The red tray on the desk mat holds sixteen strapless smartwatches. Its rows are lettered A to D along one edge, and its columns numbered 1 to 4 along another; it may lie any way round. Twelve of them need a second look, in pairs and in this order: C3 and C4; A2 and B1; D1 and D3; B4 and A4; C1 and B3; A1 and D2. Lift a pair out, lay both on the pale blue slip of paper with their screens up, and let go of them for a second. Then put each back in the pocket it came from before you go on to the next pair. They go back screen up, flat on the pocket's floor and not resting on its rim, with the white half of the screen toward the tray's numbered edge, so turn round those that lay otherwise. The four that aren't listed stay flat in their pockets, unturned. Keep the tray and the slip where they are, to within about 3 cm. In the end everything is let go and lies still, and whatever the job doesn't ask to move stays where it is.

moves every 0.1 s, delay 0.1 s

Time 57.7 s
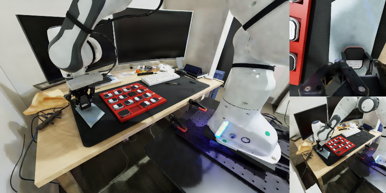C531 R426586365501600500436500423041e523455344

R547475499500527500490
R552479498500528500490
R553483498501529501490
R552485497501529502490
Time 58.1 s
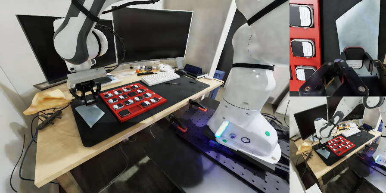C531 R436581366503600499420502440041e529448343

R551487497501530503490
R551489497501530503490
R551490498501529503490
R551490498502529503490
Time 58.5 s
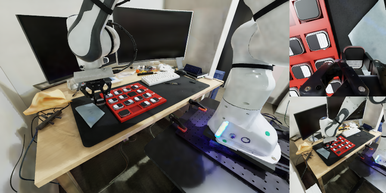C531 R448579365503600499407503463041e536441341

R550491498502529503490
R549491497501530504490
R549492497501530504490
R549493497501530504490
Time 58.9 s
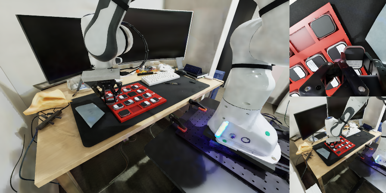C531 R461579366504600499401504490041e543436339

R549495496501529504490
R548496496501529504490
R548497496501529504490
R546498496501528503490
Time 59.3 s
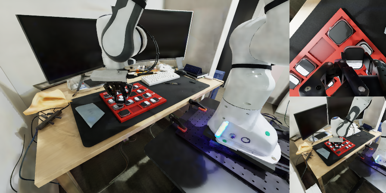C531 R472579366503600499401504514041e549432339

R534497496501521503490
R530498496501521504490
R525499496502521504490
R521499497502518504490
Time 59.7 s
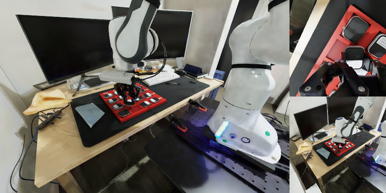C531 R484581365504600498408504539041e555430339

R519500496502519503490
R516501497501520503490
R513500497501518504490
R509501497501519504490
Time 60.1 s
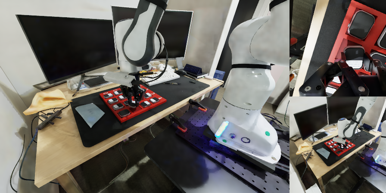C531 R489582365504600499416504555041e556429339

R507502497501522504490
R505501496501519503490
R503502497501518503490
R502503497502517503490
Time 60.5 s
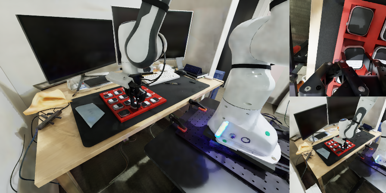C531 R491584365503600498427503568041e556429339

R501504497502515503490
R501505498502512503490
R501505498501508503490
R500504499501506503490
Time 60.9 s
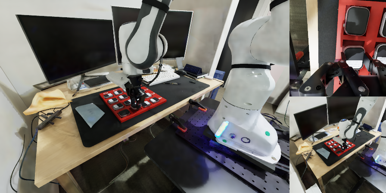C531 R491584364503600499435503576041e556429339

R500503499501504503490
R500502499501503503490
R500501499502503503490
R500501498502502503490
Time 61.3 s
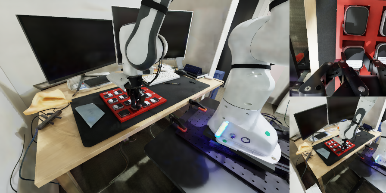C531 R491585365502600498437503578041e555429339

R501501498
R501501498
hold
hold
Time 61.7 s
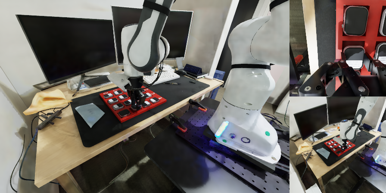C531 R491586364500600500439500579041e555429339

hold
hold
hold
hold
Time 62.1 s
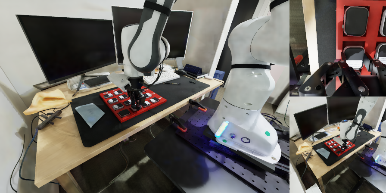C531 R491586364500600500439500579041e555429338

hold
R499499499
R497499498
R497500497
R496500498
R497501499
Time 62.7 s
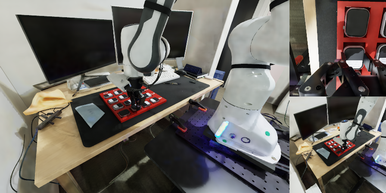C531 R491586363500600500439500579041e555429338

R497501500
R497502501
R496503501
R496503501
R496504501
R497505502
R497505502
R498505502
R498505502
R498505502
R498504502
R498504502
R498504502
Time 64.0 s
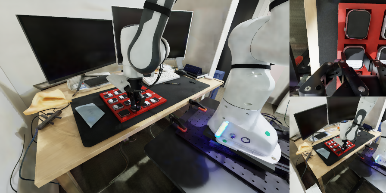C531 R491586363500600500438500579041e554430338

R497503502
R497502502
R498501502
hold
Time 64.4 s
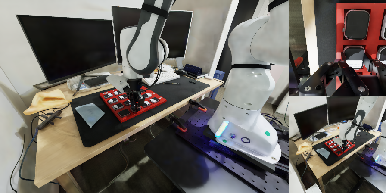C531 R490587363500600500439500580041e553430338

hold
hold
hold
hold
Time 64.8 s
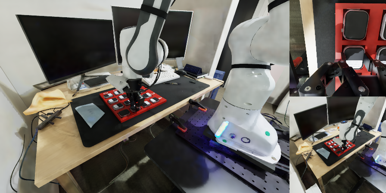C531 R490587364500600500439500579041e552431338

hold
hold
hold
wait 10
R501499499499500500515
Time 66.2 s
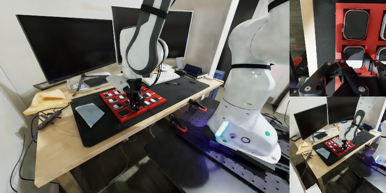C531 R490587364500600500439500579041e552431338

R501499499499500500515
R501499499500500500515
R501499499500500499507
hold
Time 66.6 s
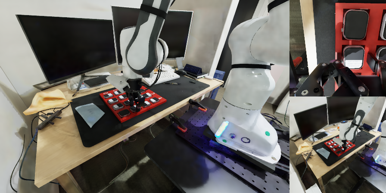C531 R490587364500600500439500579056e552430338

hold
hold
hold
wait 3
R500494500
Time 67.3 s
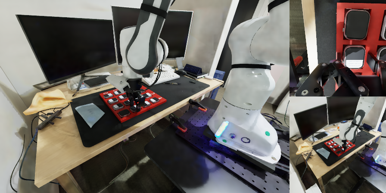C531 R490587363500600500438501578056e553430338

R499489500
R500481508
R500475515
R501475526
